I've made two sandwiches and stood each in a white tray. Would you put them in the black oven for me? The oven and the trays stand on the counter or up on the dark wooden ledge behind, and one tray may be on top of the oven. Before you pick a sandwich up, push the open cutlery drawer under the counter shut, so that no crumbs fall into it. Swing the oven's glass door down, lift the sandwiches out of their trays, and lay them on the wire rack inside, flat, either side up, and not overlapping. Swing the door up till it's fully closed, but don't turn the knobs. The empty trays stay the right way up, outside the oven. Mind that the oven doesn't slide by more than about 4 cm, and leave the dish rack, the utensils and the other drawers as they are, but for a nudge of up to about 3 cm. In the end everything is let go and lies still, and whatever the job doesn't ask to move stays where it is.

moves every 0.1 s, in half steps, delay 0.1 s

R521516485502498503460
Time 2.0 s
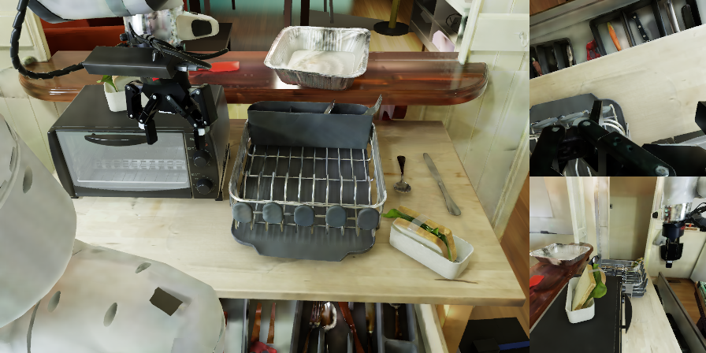C537 R461608409505599484407510535084e451501306

R544530472505496504460
R561542462507494508460
R572546453510494508460
R576546448512492509460
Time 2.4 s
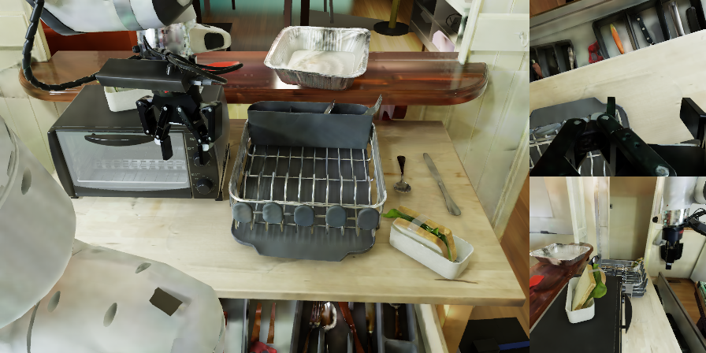C537 R466613405503599484406508534057e452501305

R574542449514492508460
R572542448515492510460
R570542449515492510469
R568542450515492510478
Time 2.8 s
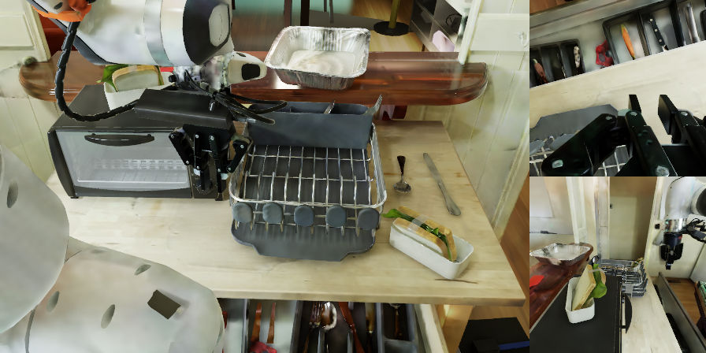C537 R477621398499599488405503531017e453502302

R568542450515492510488
R568542450512492509500
R566542451512492509500
R567542453514492508500
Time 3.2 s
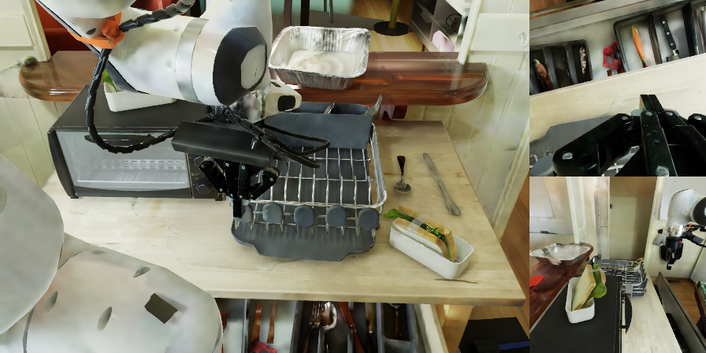C537 R487628391495600492404497528000e454502300

R570544454514492508500
R571546455512492509500
R571548455512492509500
R574550456512492509500
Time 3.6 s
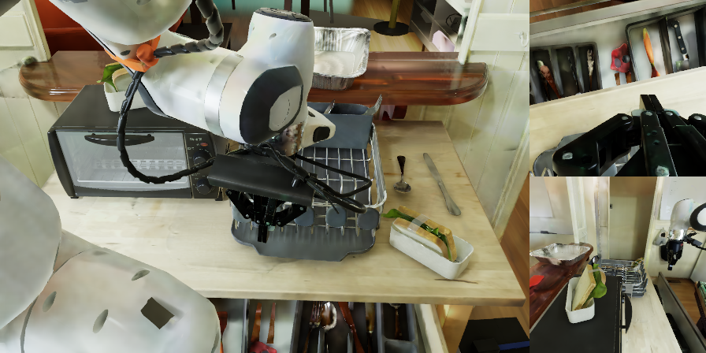C537 R497635383491599497404492525000e456502300

R575552458511494507500
R575554458510494508500
R576554460510494508500
R574556461510492508500
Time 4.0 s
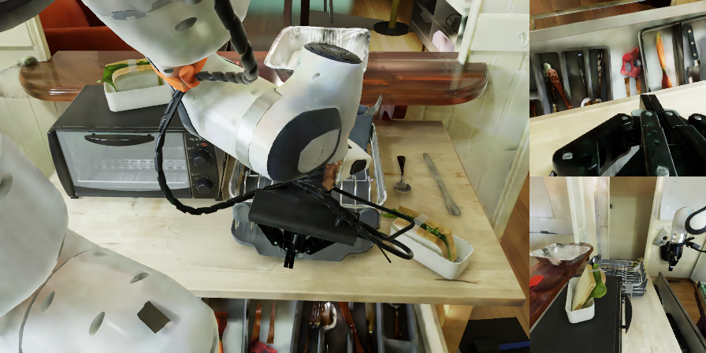C537 R507642376486599501403487522000e461501303

R579556460510492508500
R581554461510492508500
R586552461510492508500
R590554460509492507500
